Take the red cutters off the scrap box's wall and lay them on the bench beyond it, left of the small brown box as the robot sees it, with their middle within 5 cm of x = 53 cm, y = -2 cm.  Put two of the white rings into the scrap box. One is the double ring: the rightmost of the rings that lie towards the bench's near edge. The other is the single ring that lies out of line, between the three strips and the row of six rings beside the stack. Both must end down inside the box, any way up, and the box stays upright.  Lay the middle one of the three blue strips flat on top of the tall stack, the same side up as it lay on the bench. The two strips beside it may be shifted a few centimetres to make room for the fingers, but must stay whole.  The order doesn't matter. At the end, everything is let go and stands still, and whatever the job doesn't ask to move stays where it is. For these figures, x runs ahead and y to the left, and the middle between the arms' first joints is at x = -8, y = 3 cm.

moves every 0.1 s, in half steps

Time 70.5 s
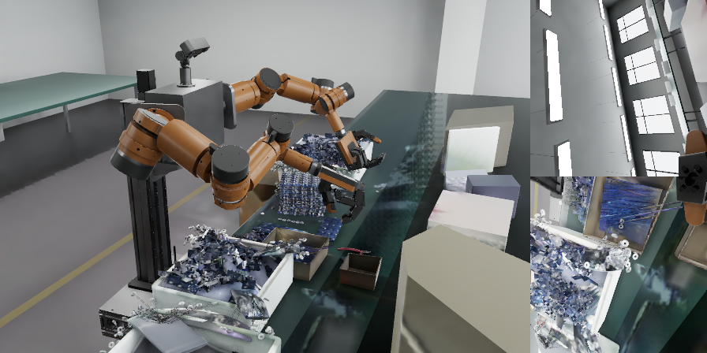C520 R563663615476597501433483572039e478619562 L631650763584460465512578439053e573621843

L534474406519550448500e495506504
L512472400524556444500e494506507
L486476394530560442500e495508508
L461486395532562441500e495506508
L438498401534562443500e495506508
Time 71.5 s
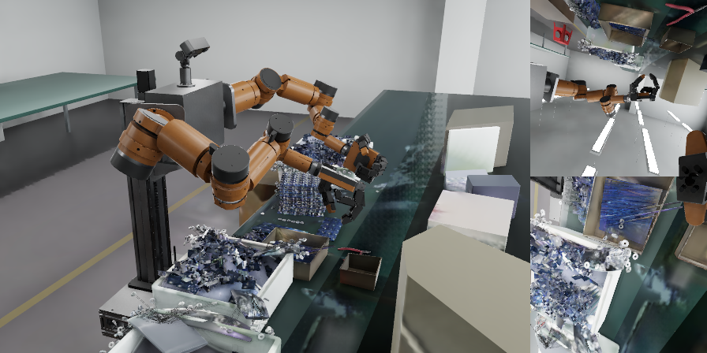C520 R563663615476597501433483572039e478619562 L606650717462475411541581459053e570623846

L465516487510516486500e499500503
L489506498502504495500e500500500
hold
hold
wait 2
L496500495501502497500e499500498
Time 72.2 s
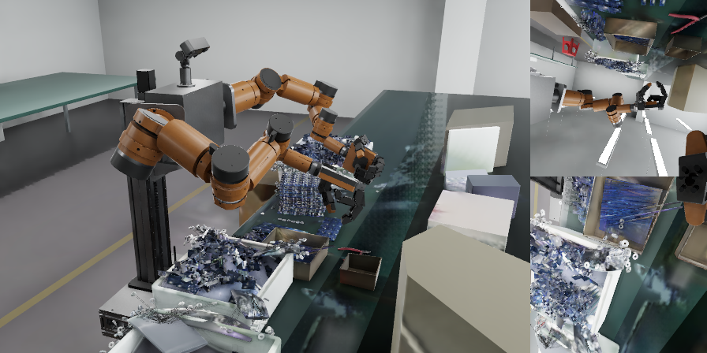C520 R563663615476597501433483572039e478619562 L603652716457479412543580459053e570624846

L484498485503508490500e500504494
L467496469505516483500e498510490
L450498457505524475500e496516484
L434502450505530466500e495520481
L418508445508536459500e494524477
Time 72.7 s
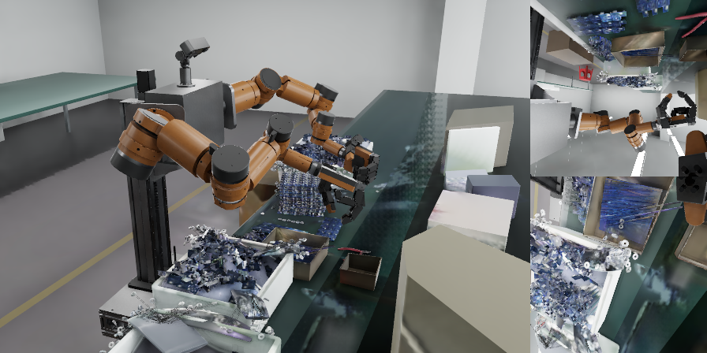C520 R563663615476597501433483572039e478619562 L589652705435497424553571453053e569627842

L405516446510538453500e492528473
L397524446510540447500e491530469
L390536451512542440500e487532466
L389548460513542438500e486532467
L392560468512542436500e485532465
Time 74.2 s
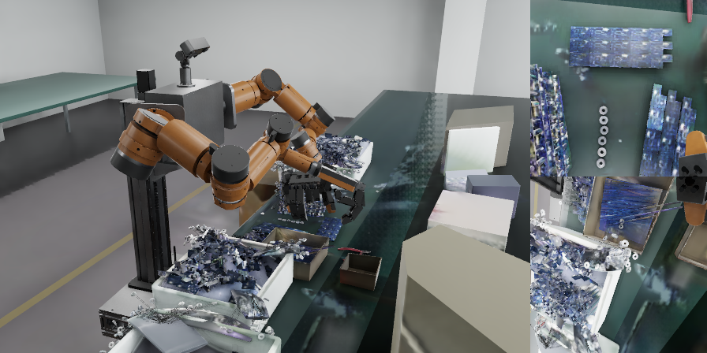C520 R563663615476597501433483572039e478619562 L533695690490599496539500408052e558646820

L496506500e497502499
hold
hold
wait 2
L506506500502502495500e502496493
L520524497509508484500e499496479
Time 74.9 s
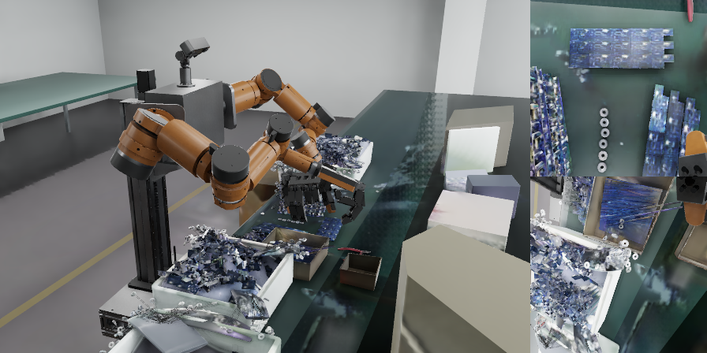C520 R563663615476597501433483572039e478619562 L534697690494600498537501407052e557646819

L536542493514516474500e495496463
L548552497518518468500e493494453
L550550503521518471500e493492453
L543542507521516475500e493492458
L525524505513510484500e495494474
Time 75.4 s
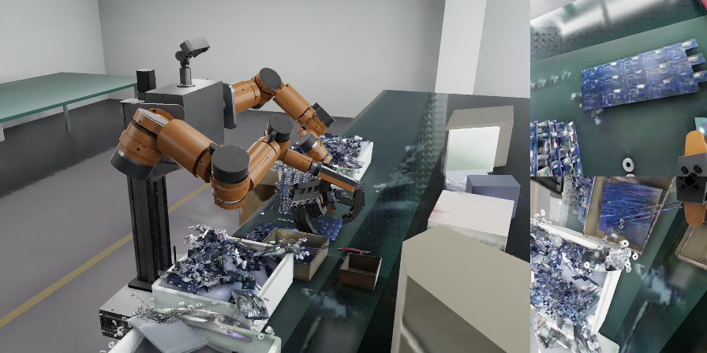C520 R563663615476597501433483572039e478619562 L545710691520597514523509403052e556645809

L509508501504504494500e498498490
hold
hold
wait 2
L500512500
L499524503
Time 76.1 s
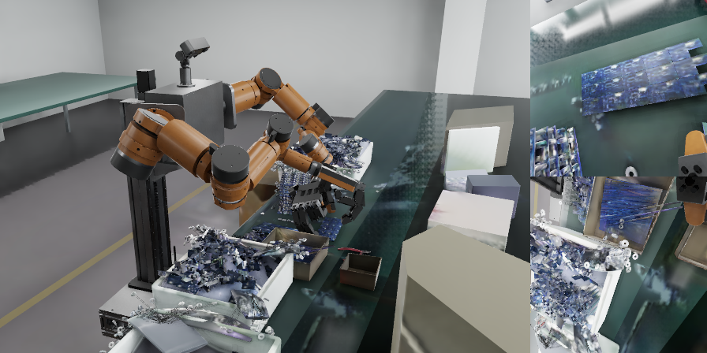C520 R563663615476597501433483572039e478619562 L546712691522596515522510403052e555645808

L497518503
L488506507
L479500512
L478500515
L478502515
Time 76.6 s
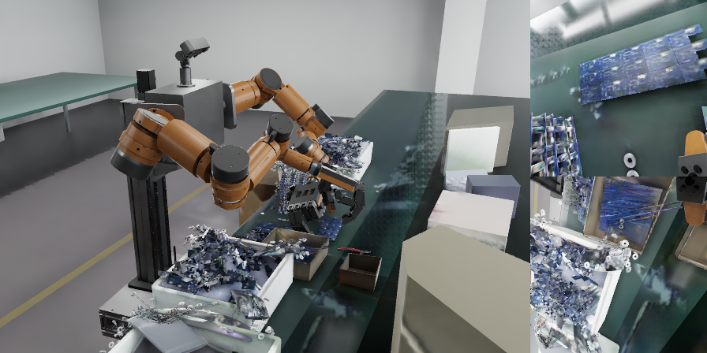C520 R563663615476597501433483572039e478619562 L542713693521597515523510403052e555646810

L476502515
L476502515
L475502513
L475502513
L486502509
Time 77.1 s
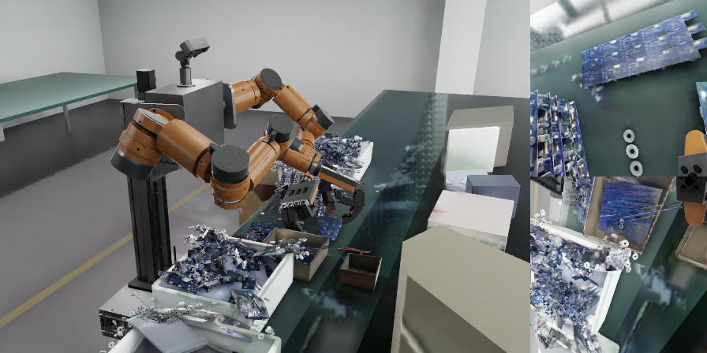C520 R563663615476597501433483572039e478619562 L536713696521597515523510403052e555647814

L485502510
L478500515
L476502515
L478502515
L476502515
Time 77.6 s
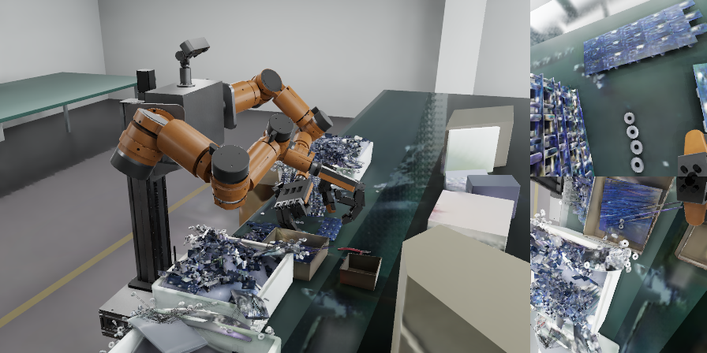C520 R563663615476597501433483572039e478619562 L530713700521597515523510403052e554650818

L476502515
L475500513
L475500513
L485502510
L485502510
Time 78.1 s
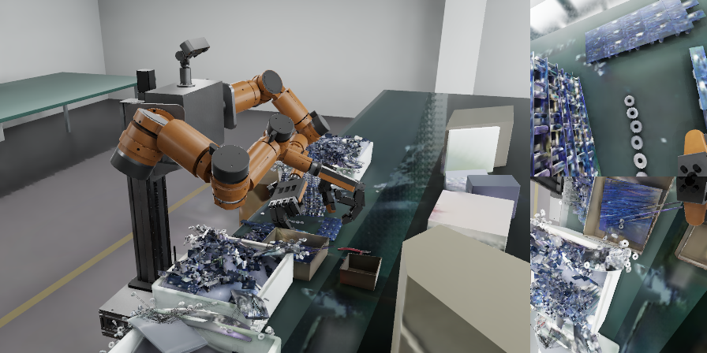C520 R563663615476597501433483572039e478619562 L524713703522596515522510403052e550654821

L477500513
L473502514
L475502513
L476500515e492508514
L476500515e492506514
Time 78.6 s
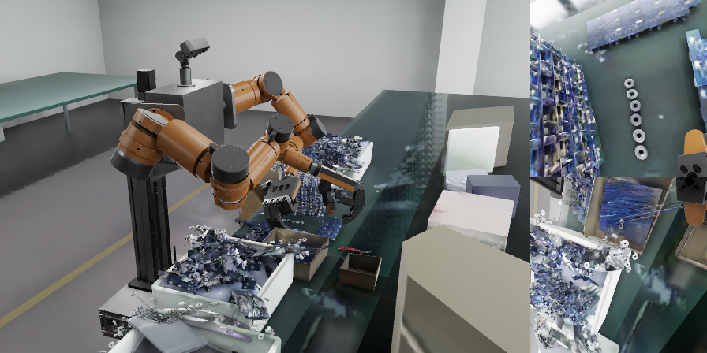C520 R563663615476597501433483572039e478619562 L519713707521597515523510403052e547658824

L476502515
L477502513
L482502509
L495480504
L504460499e524482495
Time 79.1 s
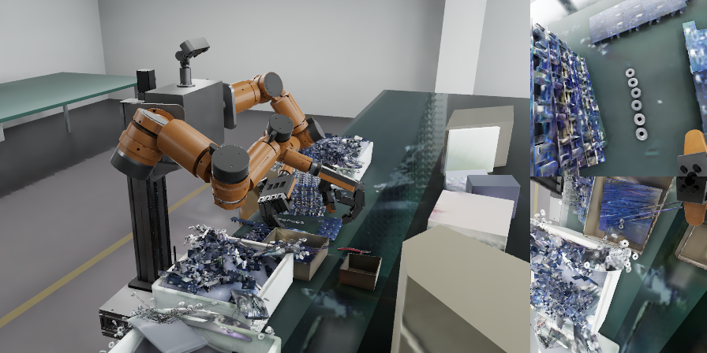C520 R563663615476597501433483572039e478619562 L514710709521597515523511403052e544660826

L504452499500500500493e525480493
L498450501499500498493
L498470501
L500494500e508494499
hold
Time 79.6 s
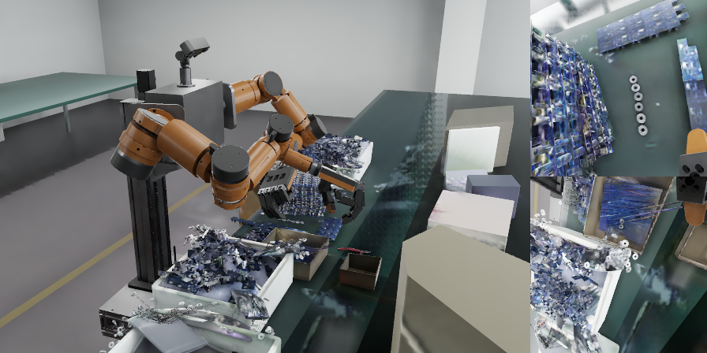C520 R563663615476597501433483572039e478619562 L514703709521597515523510403045e547657826

hold
hold
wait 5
L497500499499502498500e501498497
L492502501499508496500e503496497
L482506503499514492500e506494493
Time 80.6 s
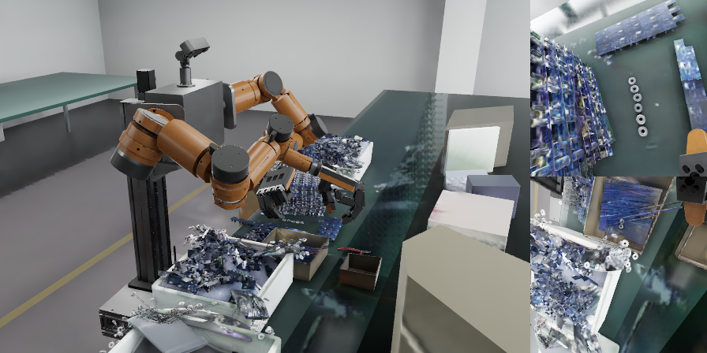C520 R563663615476597501433483572039e478619562 L513703710524596514519509402045e548656825

L474508503498520488500e509492490
L469510503494526485500e511490490
L463510505494530485500e512486487
L458510507492534484500e514484486
L456508508489534483500e514484486
